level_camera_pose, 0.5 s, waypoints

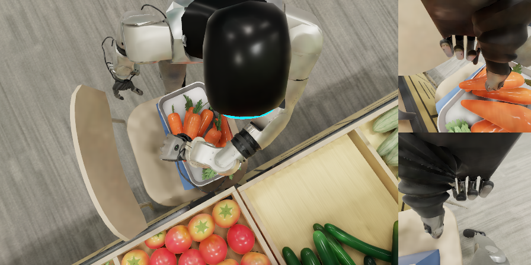R -233 1014 256, 57 78 -24, 82 -57 9, 72, tips -17 -65 142, -16 -158 135, 5 -90 98, 16 -93 90, 31 -98 80. L -45 848 57, 29 96 -1, -94 28 19, 57, tips -21 72 139, -20 144 134, -3 95 93, 11 100 86, 25 101 78. Camera 1159, 0 99 11, 100 0 0
R442753314557578476582443509072t500500500i500500500m500500500r500500500l500500500 L489712264529596499406528519057t500500500i500500500m500500500r500500500l500500500

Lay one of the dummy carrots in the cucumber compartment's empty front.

L491721265529596498406529518055
